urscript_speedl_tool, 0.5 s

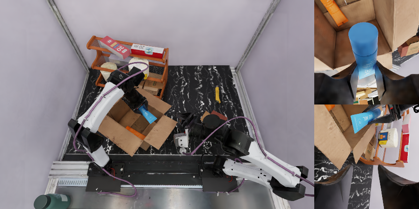R 77 666 316, -83 37 42, -11 -85 52, 44. L -88 730 405, 16 98 9, 75 -18 64, 30. Camera 975, -2 86 51, 100 2 0

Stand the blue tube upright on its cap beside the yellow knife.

speedl(in_tool([0.094, -0.032, 0.068, -0.11, 0.14, -0.66]), a=5) # right
rq_move(130) # right
speedl(in_tool([-0.061, -0.031, -0.048, -0.26, -0.11, 0.66]), a=5) # left
rq_move(255) # left
